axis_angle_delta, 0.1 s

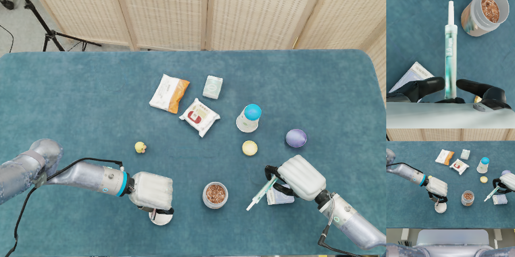R 368 -234 95, -7 46 -88, 66 69 31, 14, tips -7 105 100, -29 121 128, -32 79 85, -47 75 75, -63 69 70. L 290 81 84, -33 13 -94, -22 -97 -6, 10, tips -2 100 104, 19 116 136, 27 74 102, 42 71 88, 56 65 74. Camera 219 -23 846, 37 1 -93, 1 -100 0

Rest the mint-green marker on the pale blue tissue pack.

right position: -0.1 -2.6 -0.8; rotation: -0.58 0.73 -0.35 3.0; gripper: 0.0; thumb: 0.0 0.0 0.0; index: 0.0 0.0 0.0
left position: 0.2 -0.5 -1.2; rotation: -0.26 0.15 0.95 3.5; gripper: 0.0; thumb: 0.0 0.0 0.0; index: 0.0 0.0 0.0
